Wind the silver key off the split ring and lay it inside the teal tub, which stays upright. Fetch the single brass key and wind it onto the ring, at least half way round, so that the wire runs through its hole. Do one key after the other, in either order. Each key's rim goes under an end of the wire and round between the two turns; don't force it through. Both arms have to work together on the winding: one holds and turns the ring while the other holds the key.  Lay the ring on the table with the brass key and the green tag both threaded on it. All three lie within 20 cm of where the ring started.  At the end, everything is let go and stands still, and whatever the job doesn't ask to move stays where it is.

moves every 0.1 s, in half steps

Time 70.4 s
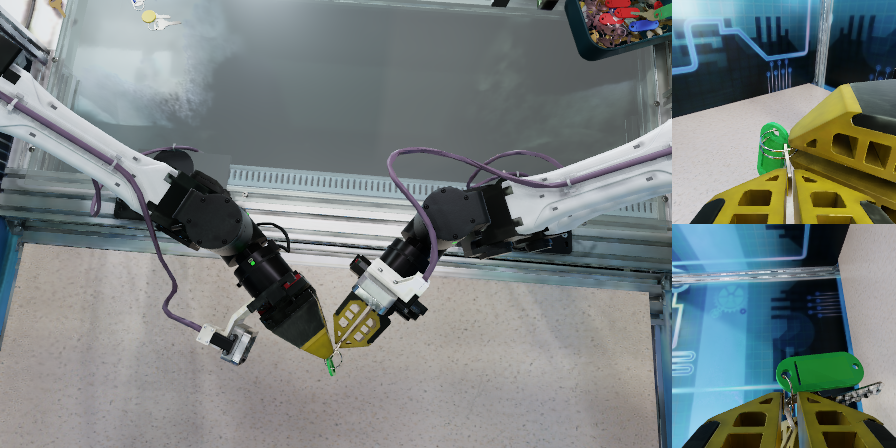C578 R499630237564501423502600503005 L500633240435502424424500565002

R494500494 L496498502
R494500496 L496498502
R494500496 L496498502
R494500496 L496498502
R494500496 L496498502
R494500496 L496498502
R496502496 L498498502
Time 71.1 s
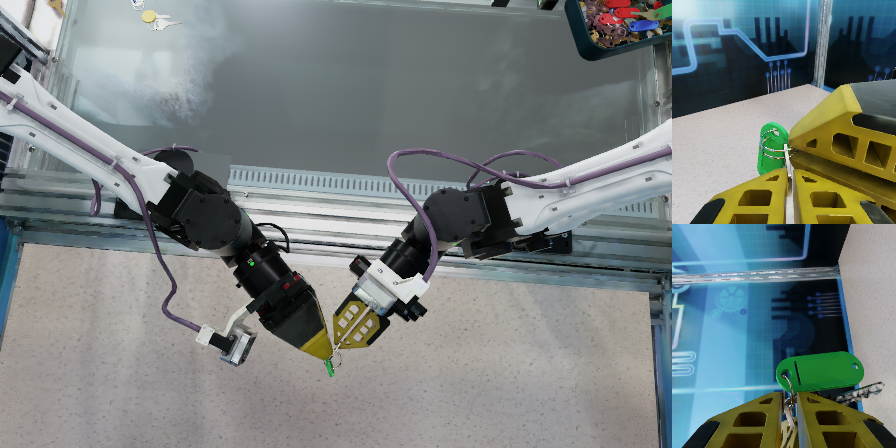C578 R499630237564501423502600503005 L500633239435502424424500565002

R496502498
R496502498
R496502498
R496502498
R498504498
R498504498
R498504496
R498504496 L502502498
R496504494 L502502496
R495504492500500500495 L501500492500502498498
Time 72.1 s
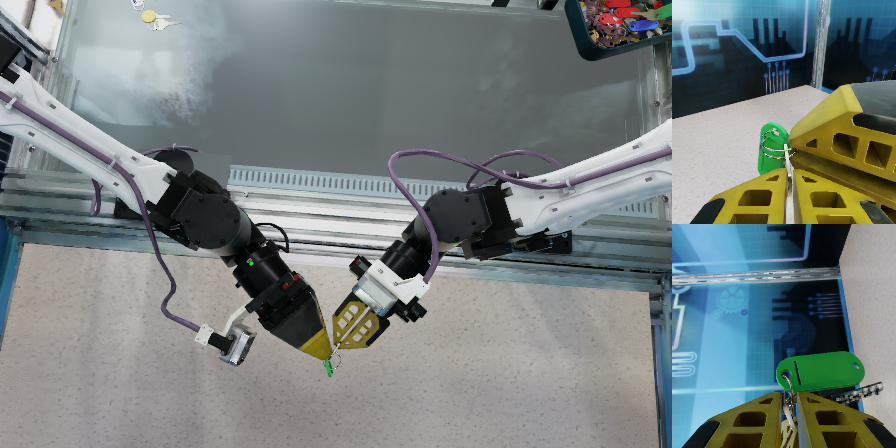C578 R498630237564501423502600502005 L500633239434502425425500566002

R495502488 L499500490
R495502488500496500495 L499500488500504498498
R497502488500494500495 L501500486500504498498
R497502488500492500495 L501502486500504498498
R495502486500490500495 L501502482500508498498
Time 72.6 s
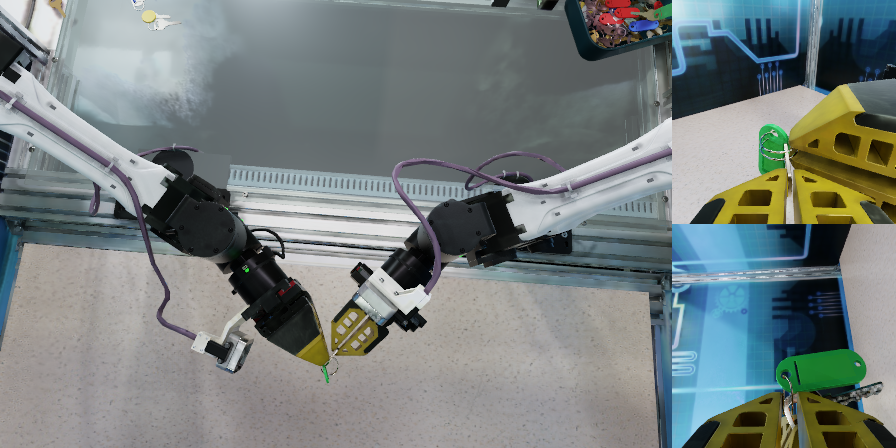C578 R498630235565501424502600502005 L499633238431502428428499569002

R495502484500486500495 L500502478500510498498
R493502483500482500495 L498500478500516498498
R493500487500476500495 L498500480498520498498
R496500494500474500495 L497500486498524500498
R498500500500472500495 L495498492498526500498
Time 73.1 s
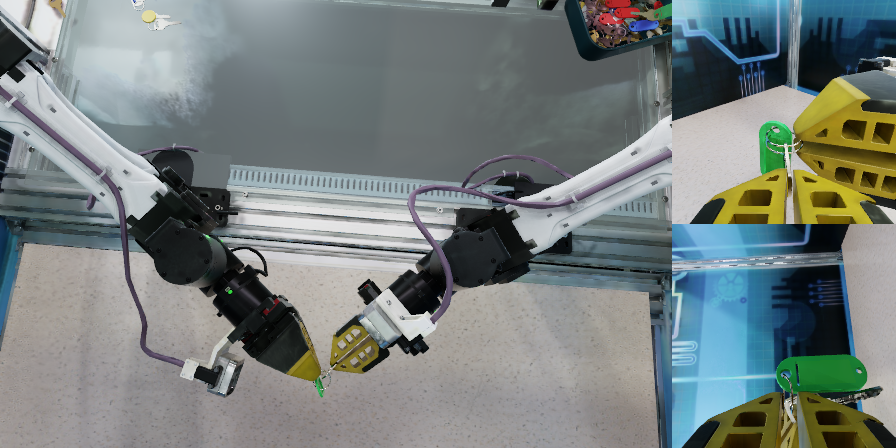C578 R495630231572501430502600503005 L499633234423502437437499577002

R498500506500470500495 L496498498498528500498
R501498510500470498495 L496496502498528500498
R501498516500470498495 L498496506498528500498
R502496520498470498495 L499496510498528500498
R502496522498470498495 L501494512498526500498
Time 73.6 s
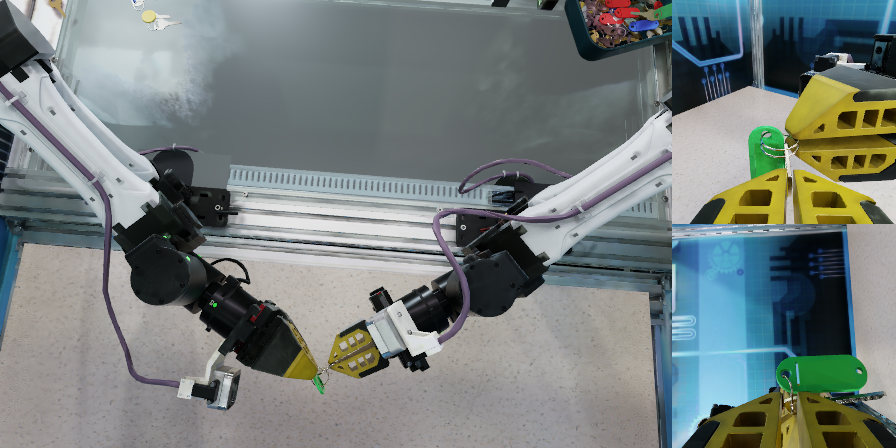C578 R495630232582501442502600503005 L498633234412502453453499588002

R502494524498470498495 L501494514498526502498
R502494528498470498495 L503494516498524502498
R502492530498470498495 L503492518498526502498
R503492532498470498495 L504492522496526502498
R503490534496468498495 L504490524496526502498
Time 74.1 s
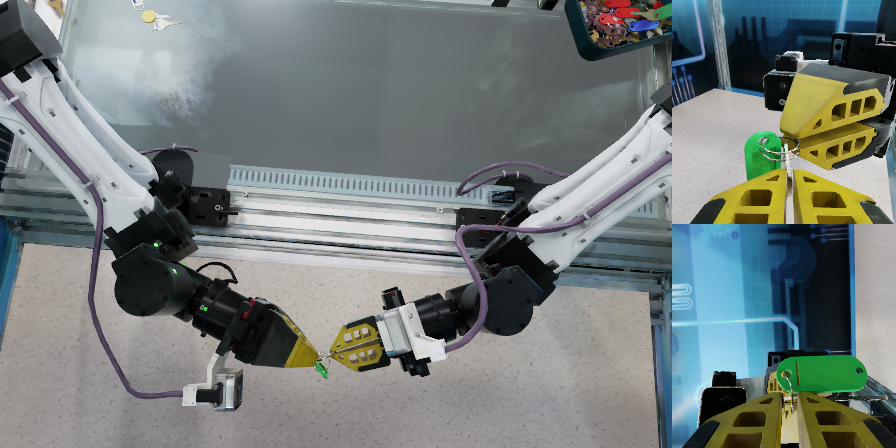C578 R495630236590500457501600503005 L498633238405502470470498595002

R503490536496468498495 L504490526496526502498
R503488538496470498495 L504490528496526502498
R503488540496470496495 L504490530496526502498
R503488542496470496495 L505488534496526502498
R504488546496468496495 L505488536496526502498
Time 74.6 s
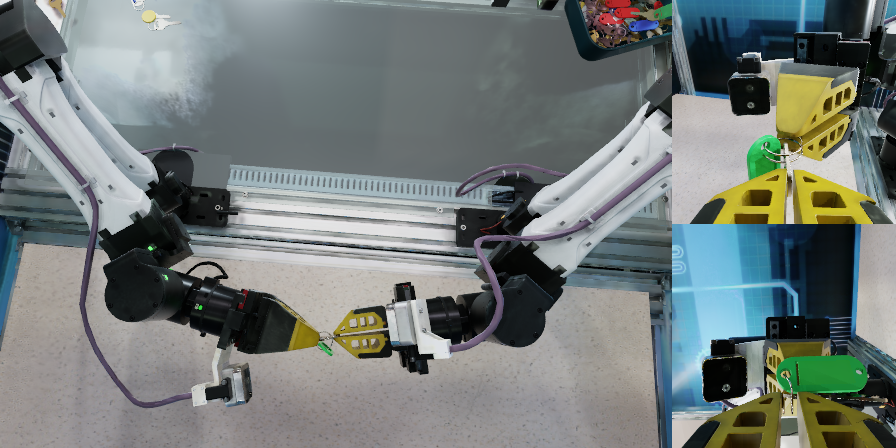C578 R496629242597500474501600504005 L499632243401501489489498599002

R506486546494468496495 L505488536496526502498
R506486548494470496495 L505486538494526502498
R504486548494470496495 L505486538494526504498
R504486548492470497495 L505486540494526504498
R506486552494468496495 L505488542494526502498
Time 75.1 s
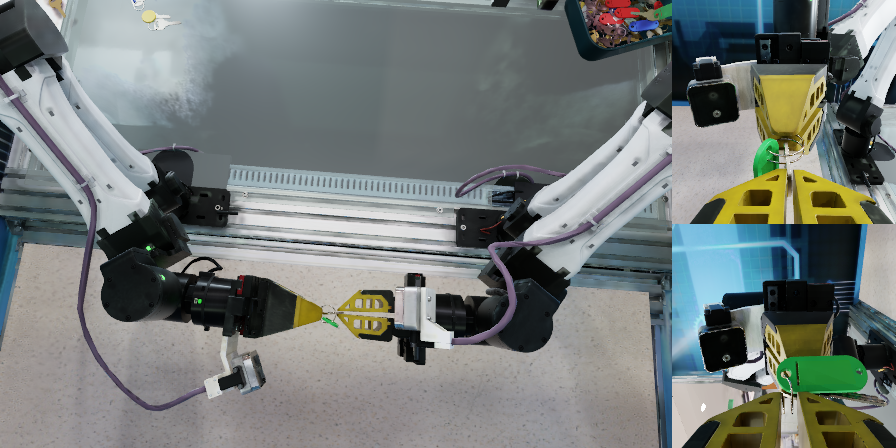C578 R497629250600499491501600503005 L500632250400501508508499600002

R506488552494470496495 L505490542496526502498
R508488552494470496495 L507488540496524502498
R508488554494470496495 L507490540496524502498
R508490554494470496495 L505490540496522502498
R508490556494470496495 L505490538496520502498
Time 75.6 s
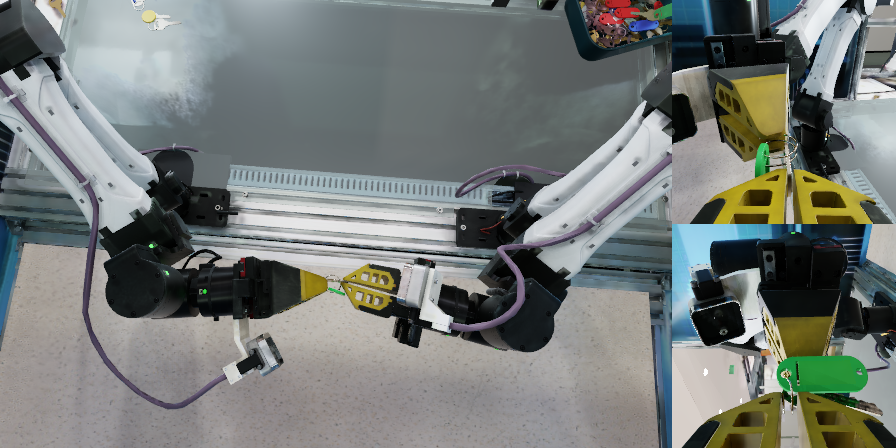C578 R498628258600499508501600503005 L502631260404500528528500596002

R506492556494470496495 L505492538496520502498
R505492558494470496495 L503494538498518502498
R505494560494468496495 L501494538498518502498
R503494562494466498495 L499494540498518502498
R503496562496468498495 L499496540498516500498
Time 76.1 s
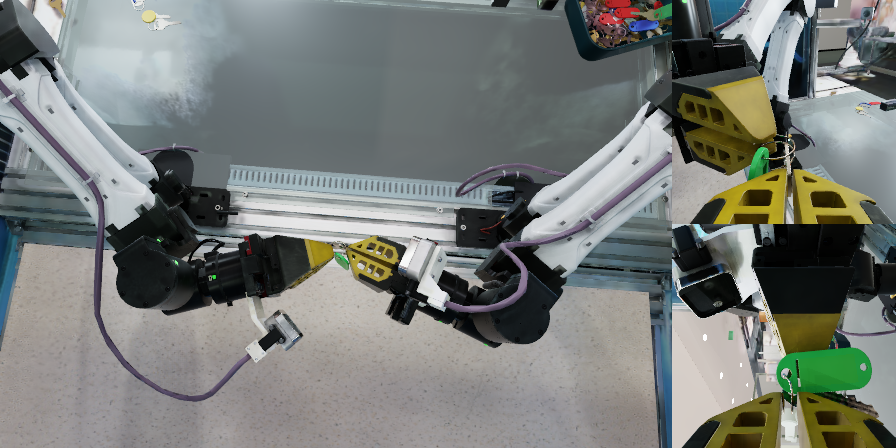C578 R500627268597498526501600501005 L503630270411500547546502589002

R503498560496468498495 L497498540500514500498
R503500560498470498495 L495500539502514498498
R503502560498472500495 L495500539502512498498
R502502556498474500495 L495500535502510498498
R501502540498482500495 L494502521502504498498
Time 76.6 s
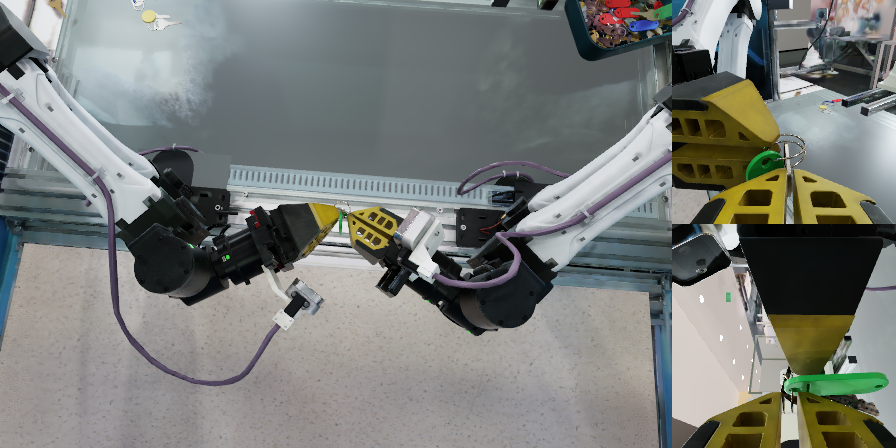C578 R501627279590498543502600501005 L504630279420500560560503580002

R498502526498488500495 L493502511
R497502518498490500495 L494504502504496498498
R497500512498492500495 L494506494504492498499
R497500508 L495506486502490498499
R494502504 L496510480504486496499
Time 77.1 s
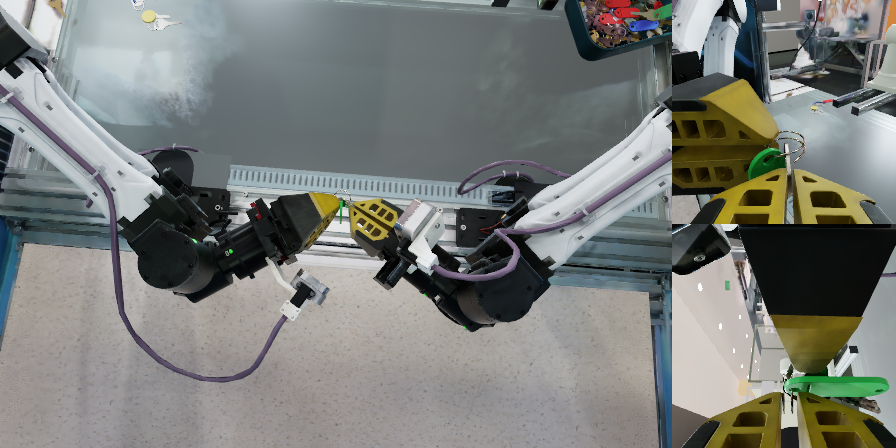C578 R501626282588498548502600500005 L504629282423500564563504577002

R492504503 L498512476504486494499
R490502501500496500495 L500514472504486494499
R488502499 L501514468504484494499
R490502501 L500514470506484494499
R490500499 L498514472506484494499
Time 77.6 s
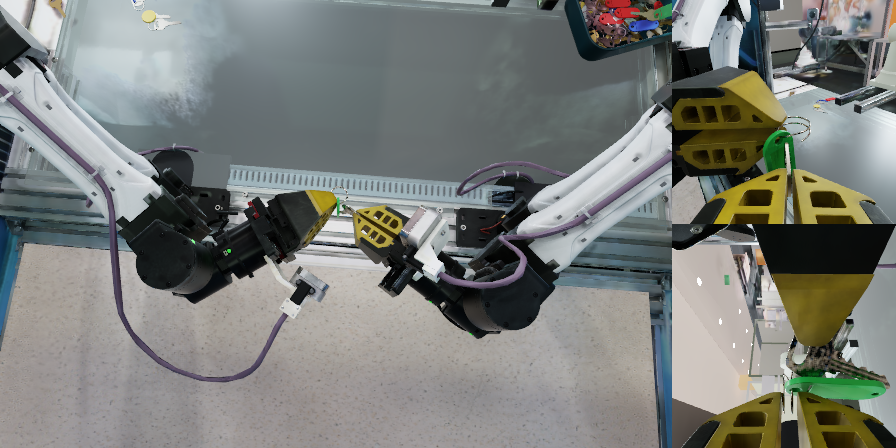C578 R500626283586498551502600500005 L506629279422500562562505578002

R492500497498500500495 L498514480506486494499
R494500494 L497514482506488494499
R496502494 L497514484506488494499
R496502494 L497514484506488494499
R498504494 L495514484506488494499
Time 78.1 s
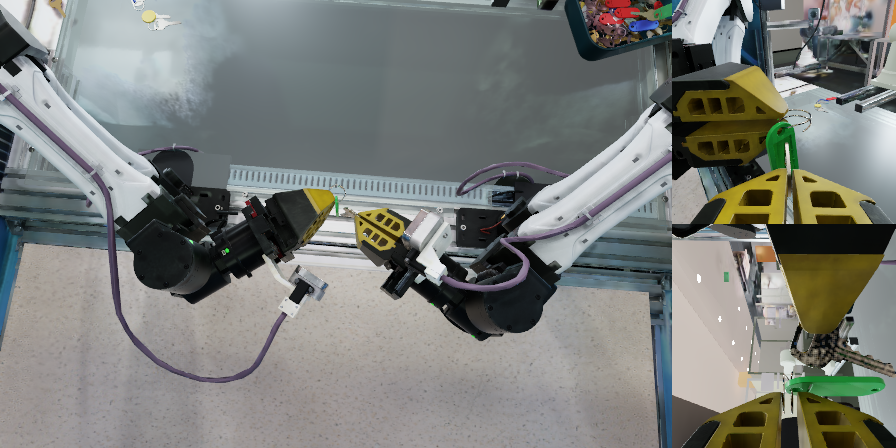C578 R499625284586498551502600500005 L506630278422500562562505578002

R498504494 L495514484506488494499
R498504494 L495512488506488494499
R498502496 L495512490506490496499
L495510492506492496499
L496510494504494496499
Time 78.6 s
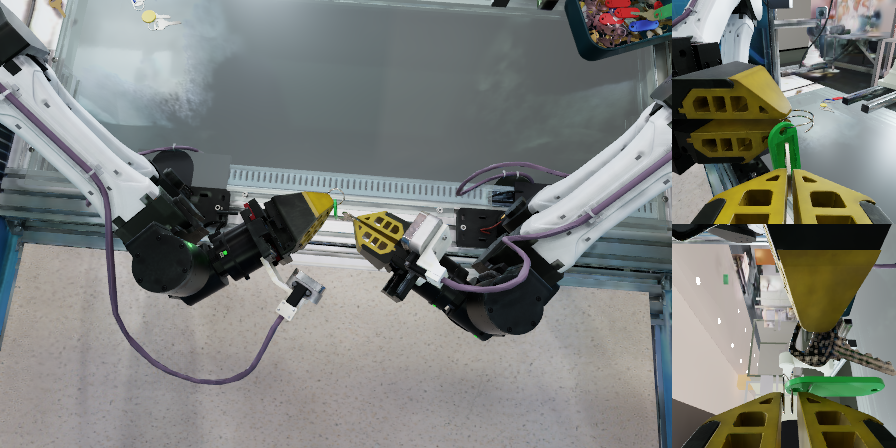C578 R499626283586499550502600499005 L506630277420500560559504580002

L498510496504496496499
L500510498
L502506502
L502504502
hold
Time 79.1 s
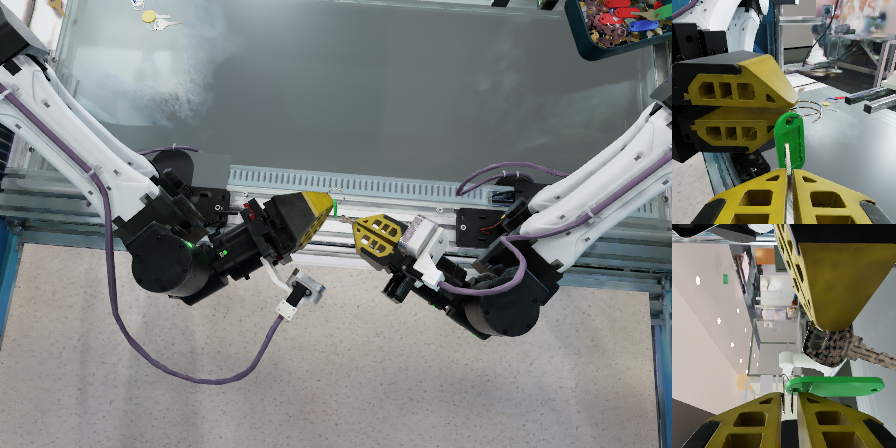C578 R499626283586499550502600499005 L505631277418501558558501582002

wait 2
L504494476498492502499
L506488451496482504499
L524476392496460504499
L536464349494444504499
L571450308498426502499
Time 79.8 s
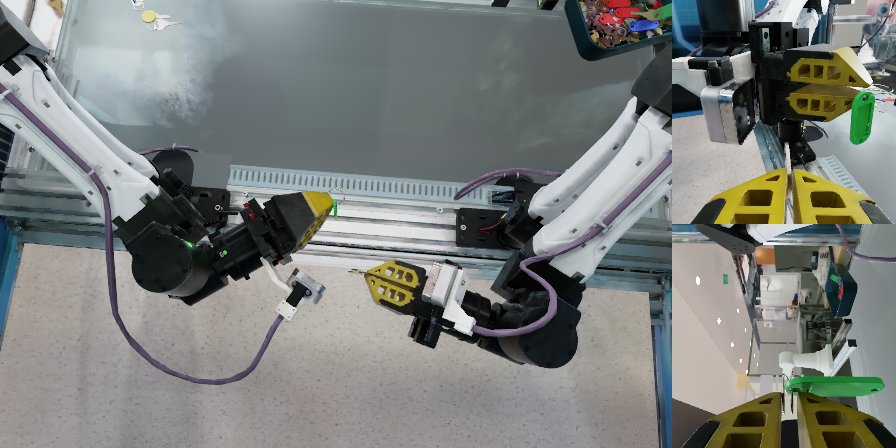C578 R499626283586499550502600499005 L510630257406501533533502594002

L594436294502420500499
L610450297523410492499
L613468304545404488499
L615510332569398483499
L623544350583392479499
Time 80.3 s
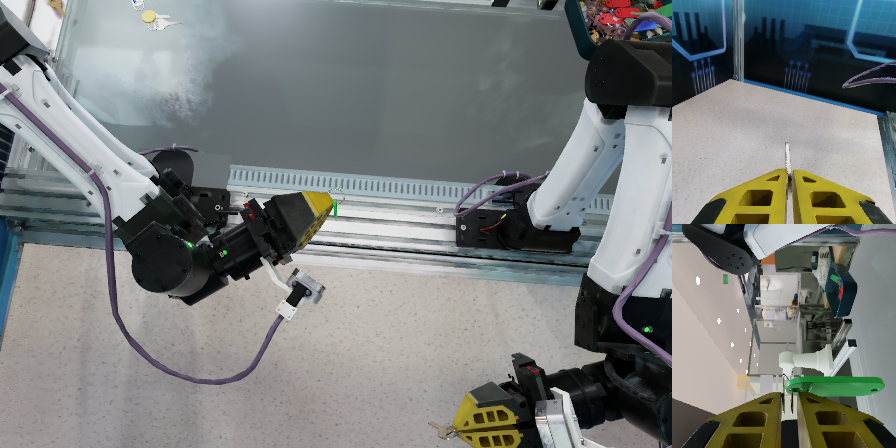C578 R499626283586499550502600499005 L533623216405508469468485593002

L638584391594390472499
L655608426598390466499
L673622480601394462499
L687628525603396458499
L695624585605400460499
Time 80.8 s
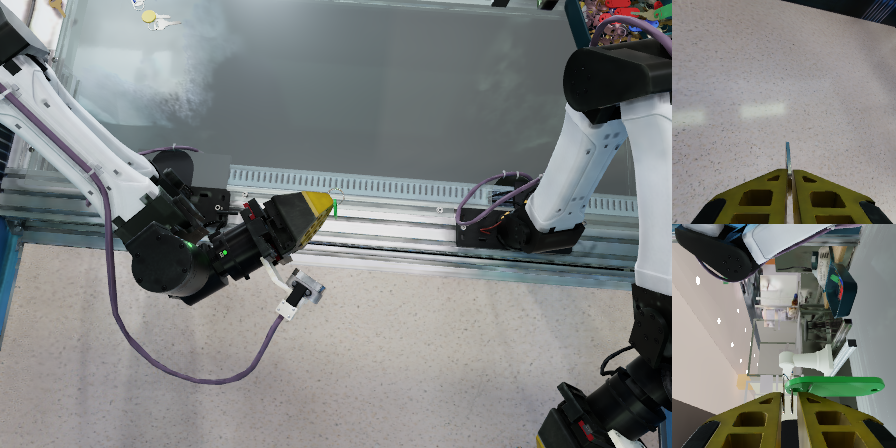C578 R499626283586499550502600499005 L565644206451557434414459529001

L697616629605402464499
L683592678604402472499
L663570710603404478499
L623540741600404490499
L593520759596400500499
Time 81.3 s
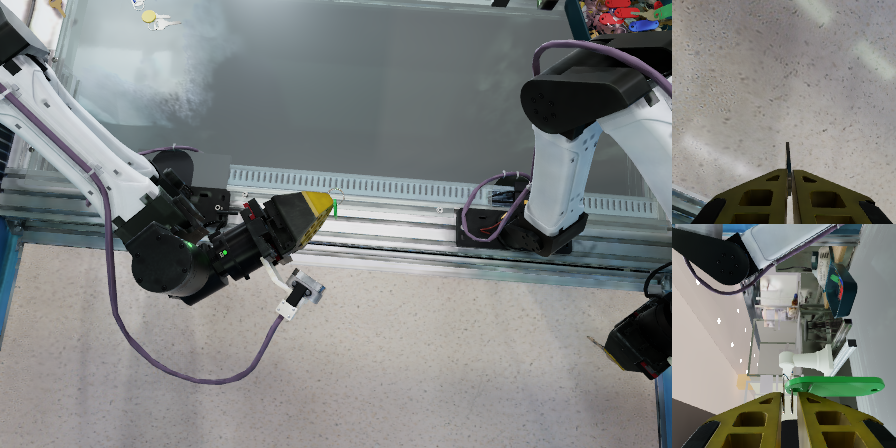C578 R499626283586499550502600499005 L601661240498595469419480445001

L558502750579390512499
L533490734562384519499
L514484702538376519499
L506484674519374515499
L484484654509374509499
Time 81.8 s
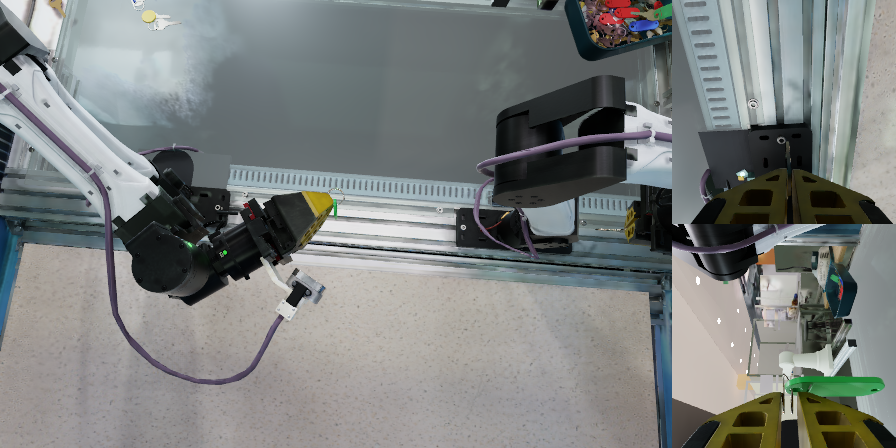C578 R499626283586499550502600499005 L611662280500600498486498401001

L471484641504374506499
L457478640502380502499
L453472644500384502499
L475456670500414502499
L501444693498444502499
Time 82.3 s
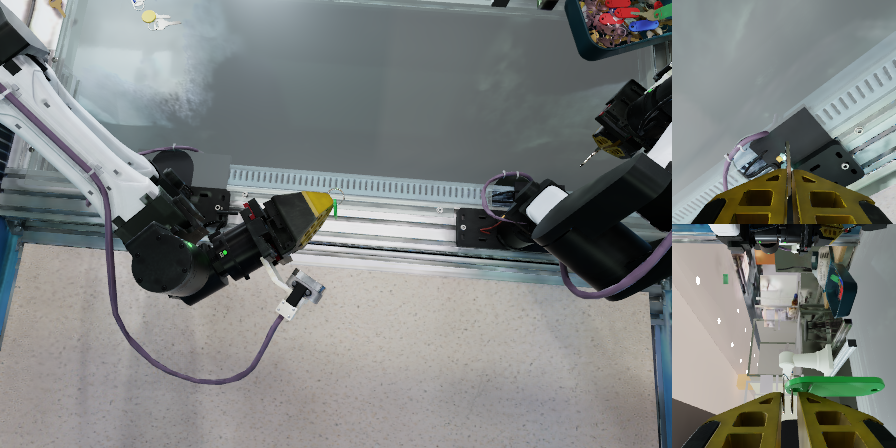C578 R499626283586499550502600499005 L603658312500600501571500429001

L553438710500486500499
L589436718504512496499
L614450718509526491499
L617472713509528491499
L606526692502526496499
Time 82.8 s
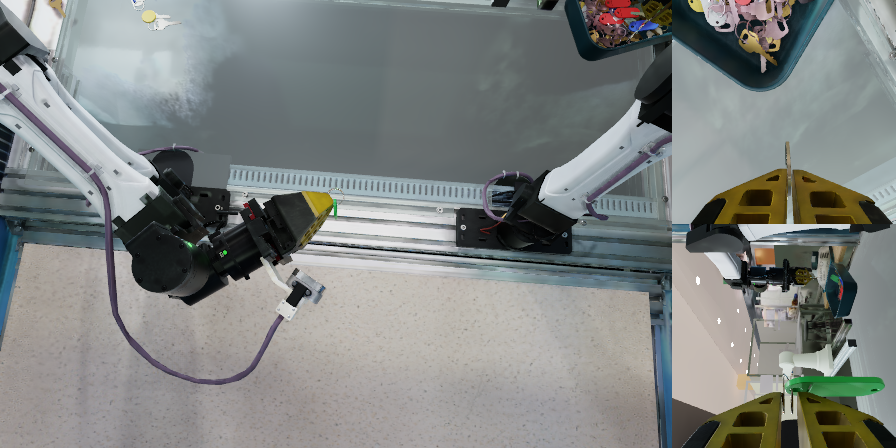C578 R499626283586499550502600499005 L623648364504600507572503430001

L599566681496526500499
L572626629486520503499
L551666584482514505499
L523654532482508505499
L522620526494506498499
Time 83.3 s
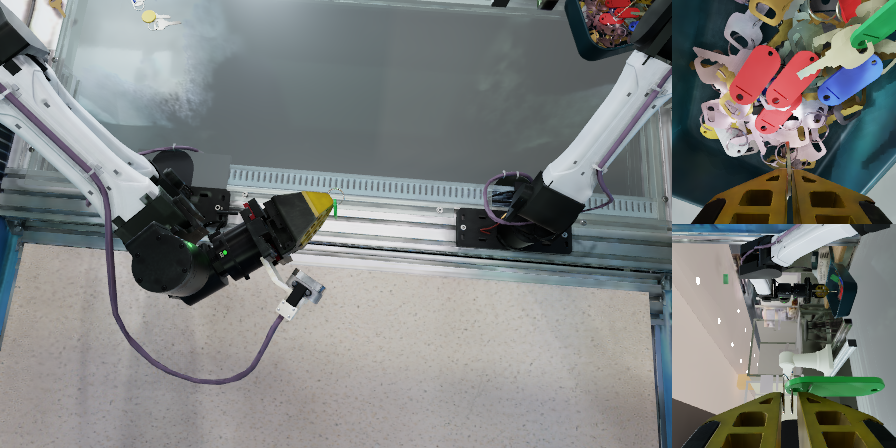C578 R499626283586499550502600499005 L634671386500600500565500424001

L520572523500504494499
L520542521504502494499
L517528517502500494499
L515528511
L512528505
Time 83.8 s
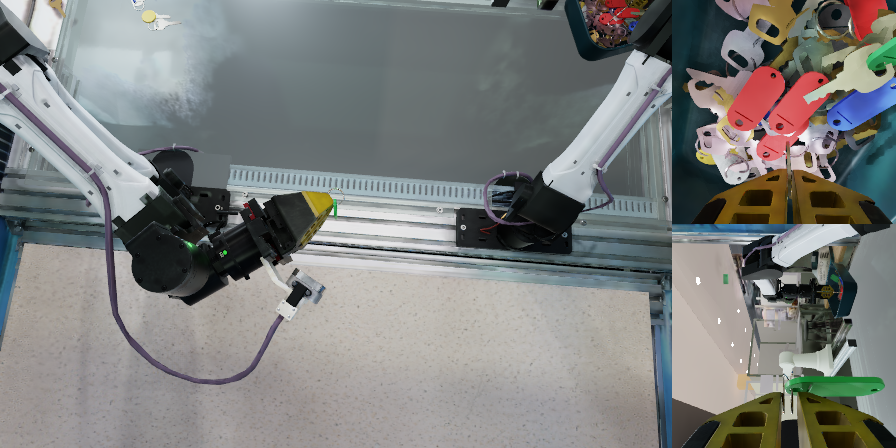C578 R499626283586499550502600499005 L635675388501600502564501423001

L512528503
L510524503
L508518501
L506506502
L506496502
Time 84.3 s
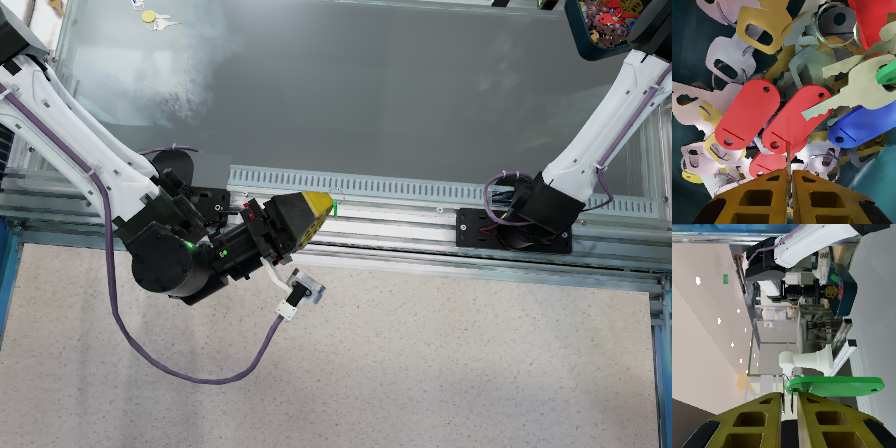C578 R499626283586499550502600499005 L636679388501600500564499423001

L504494502
L502494502
L502494502
L502494502
L502494502
L500496502
hold
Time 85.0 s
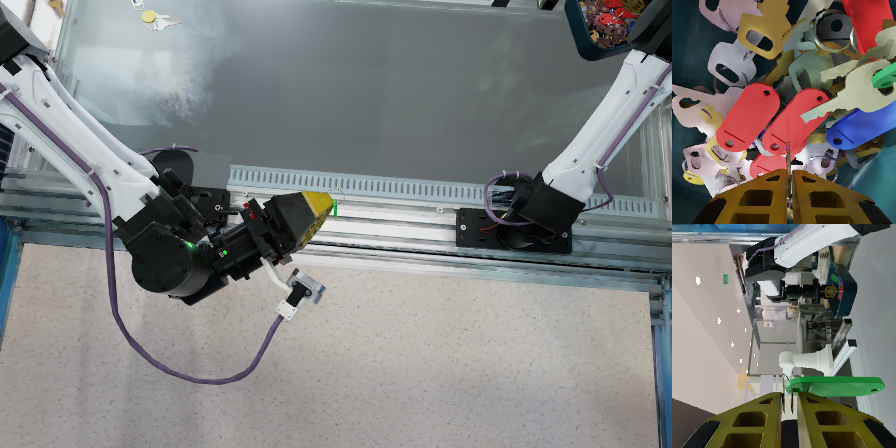C578 R499626283586499550502600499005 L636678388502600500564499423001

hold
hold
L500498500500500500514
L500498500500500500513
L500498500500500500510
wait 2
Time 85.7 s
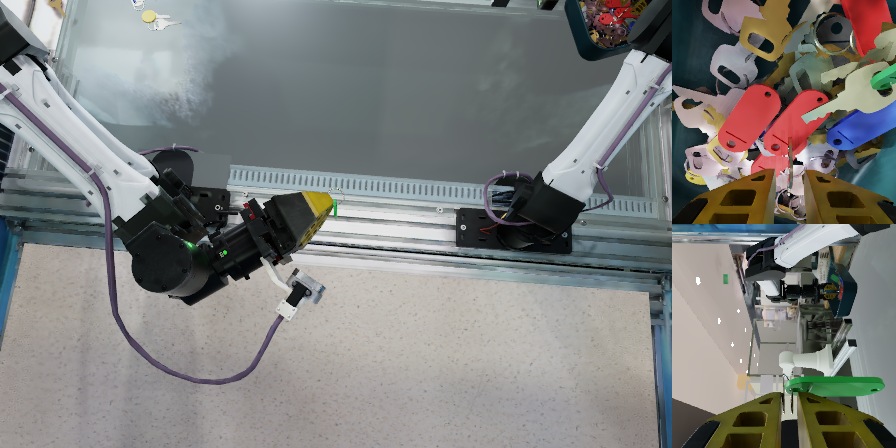C578 R499626283586499550502600499005 L636678388502600501564499423013

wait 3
L498476496
L496452494
L484398471500500500500
L469358440498498502500
L434356375492492505500
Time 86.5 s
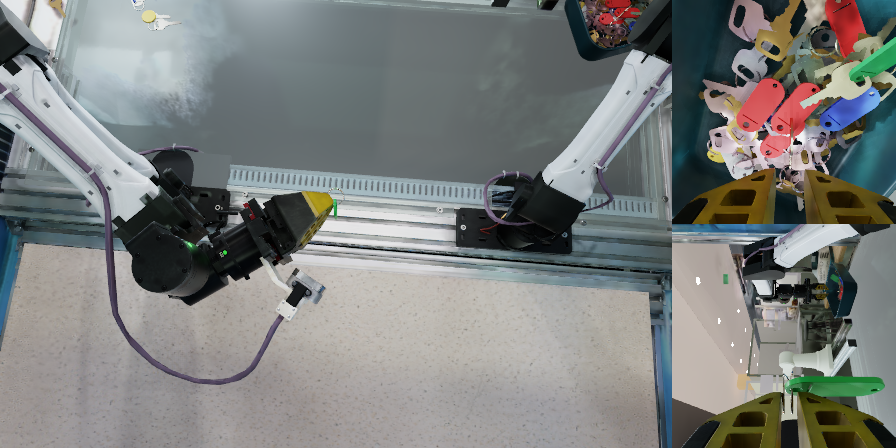C578 R499626283586499550502600499005 L636667388504600504564500423013

L410346327494486504500
L386378282494482506500
L384418276496480506500
L382486277495478508500
L387530284495478508500
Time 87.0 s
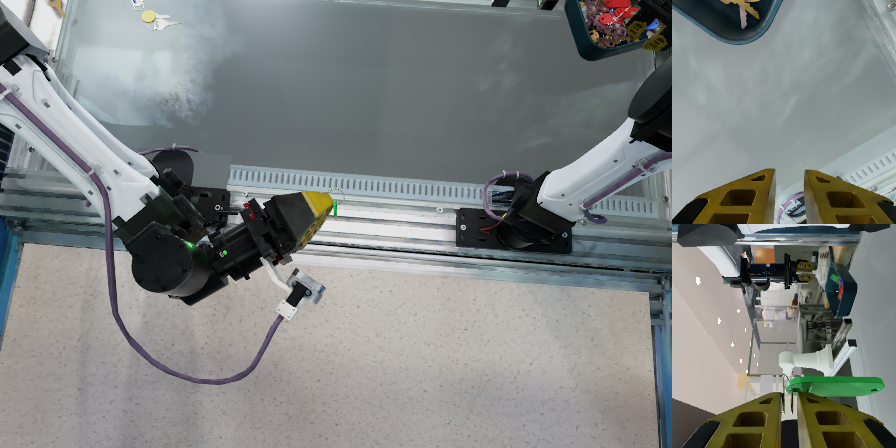C578 R499626283586499550502600499005 L614650346501600498573498431013

L409554289498488506500
L430558295506498504500
L477546311508538499500
L510536327508570499500
L528522351504598502500
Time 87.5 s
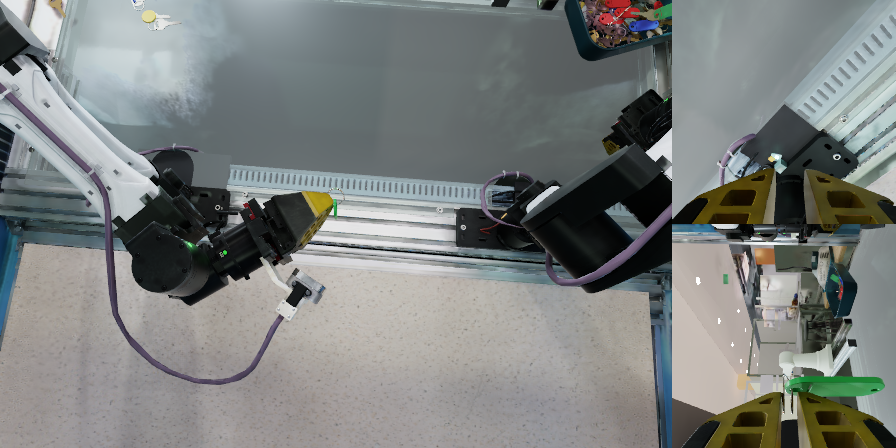C578 R499626283586499550502600499005 L608658304502600499551498414013

L523518362503608508500
L504514379503612508500
L489512387505618508500
R503500492500504500495 L468512398505620508500
R507502483502510500495 L456510403506626506500
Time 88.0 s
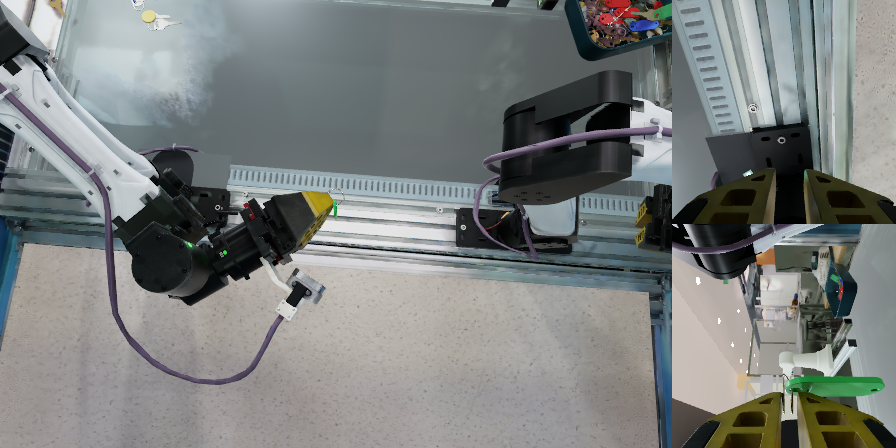C578 R499626283586499550502600499005 L612659279501600498479498402013

R513502461502524498495 L447512410504630500500
R517504440504536500495 L443514414504630496500
R519506416506550500495 L443518414495630486500
R520508400506560500495 L449518410486630477500
R515510390508566499495 L446516404474628472500
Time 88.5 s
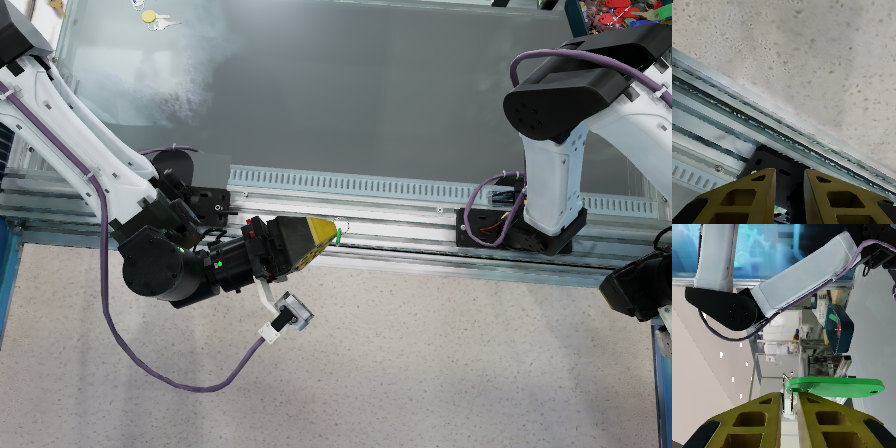C578 R501626272595498530503600500005 L600660256502600494407500464013

R511512387508568499495 L444514396466628471500
R503512383508568499495 L429510391458628471500
R495510380506568500495 L417508386450628472500
R485510381506570500495 L397500386444628474500
R477510381504570500495 L385494387440628477500
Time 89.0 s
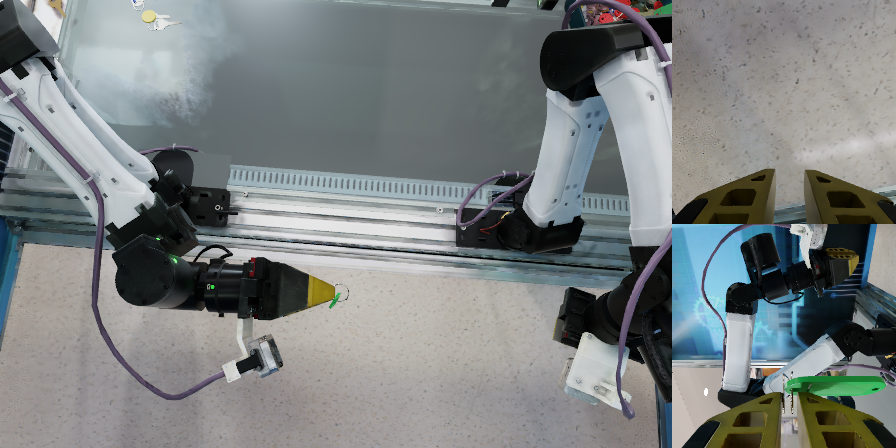C578 R500628253600498492503600502005 L583663237500595468412515544013

R471512390504566500495 L367486390430626483500
R466512396504562500495 L355478393423624490500
R469510418504550500495 L342460406413622497500
R475508436502540500495 L331440415404622504500
R483506457502526500495 L327418440394618508500
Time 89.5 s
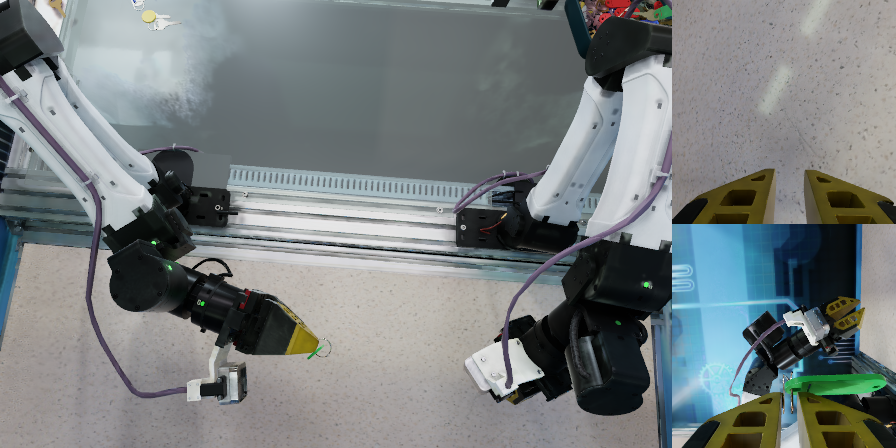C578 R495629239593498463503600503005 L555662223466577445465544583013

R490506471502518500495 L324404462389616513500
R492506481500512500495 L329388497383612517500
R497506486500508500495 L335372523377610522500
R497506488500506500495 L346360558372606526500
R497502488 L358350587368602533500
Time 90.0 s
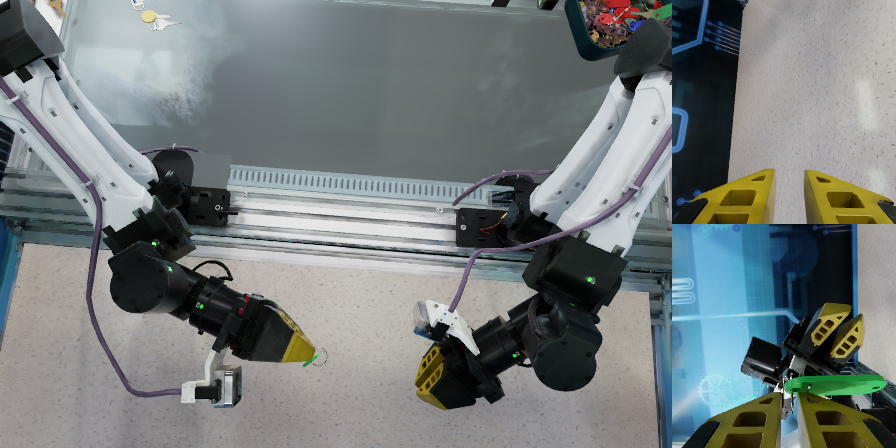C578 R494630237591499459503600504005 L524649225421537451507585552013

R497500490 L368352601380588536500
R498496494 L374358604395574538500
R500496498 L399398562428544530500
L425434518454518522500
L461448491469502516500
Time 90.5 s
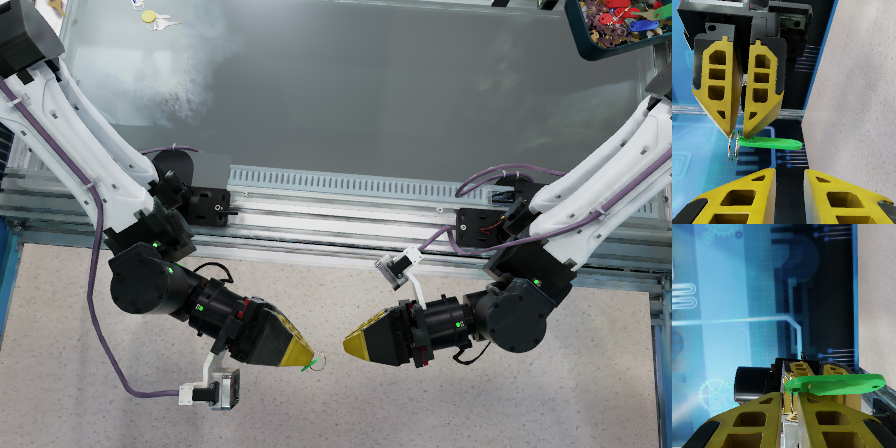C578 R494630236590498457503600503005 L502638238403512478509599513013

L483444485473496516500
L497442492475494516500
L500450498479496514500
L500458498483496513500
L500458500483496511500
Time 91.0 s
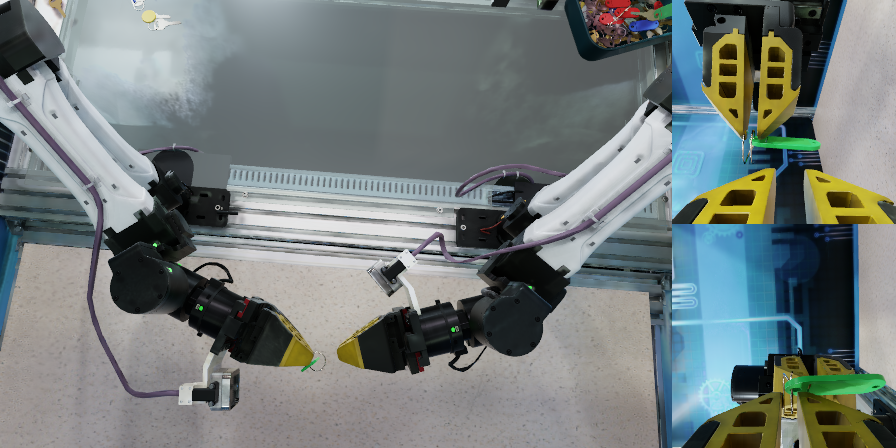C578 R494630236590498457503600503005 L501635237403508477506599508013

L500464500485496511500
L502472500489496509500
L502478500492498507500
L504488500
hold
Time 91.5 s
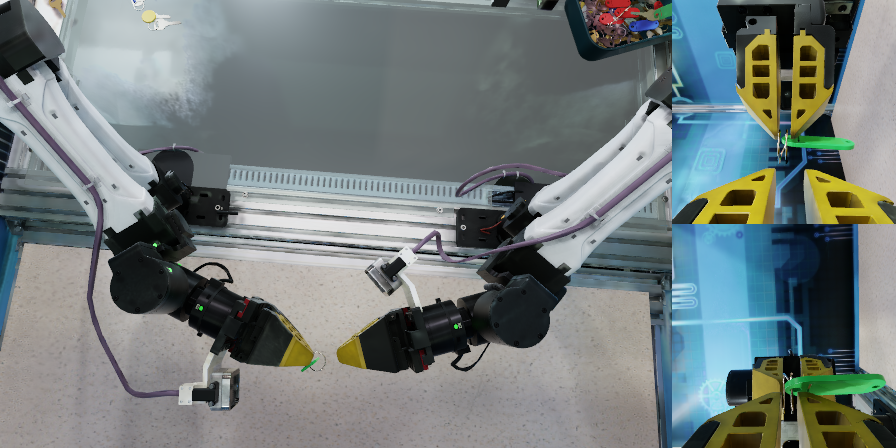C578 R494630236590498457503600503005 L500630237403501475501600501013

hold
L500504500
L500504500
L500504500
L500504500
L500504500
L500504502
L500504502
L500504502
L500504500
L500504500
L500504500
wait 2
R498502500 L496504500502496498500
R496504500500498500495 L492504501502494498500
R496506504502494502495 L486504503502488498500
R496506504500492502495 L484504501502484498500
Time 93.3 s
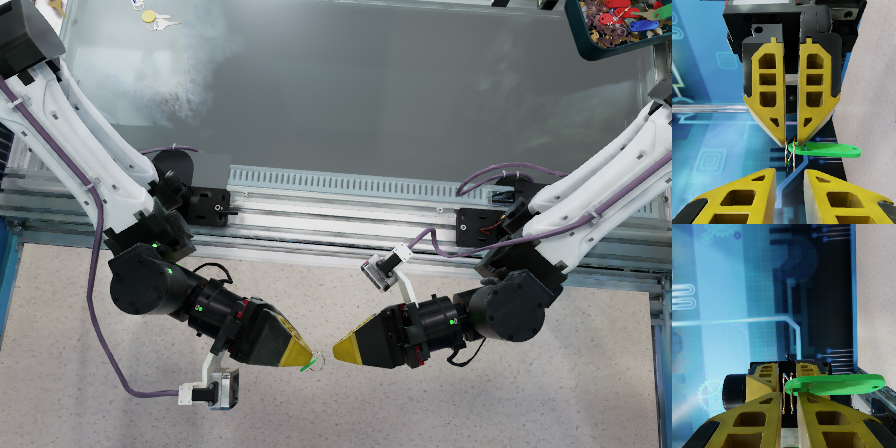C578 R493630236590499457503600504005 L499630238403501474501600501013

R499504508500492502495 L486504497502482498500
R505504512500492502495 L491504493502482498500
R509502515500492502495 L495504490502484498500
R509504513500494500495 L499504490502488498500
R509504511500494502495 L499504492502492500500
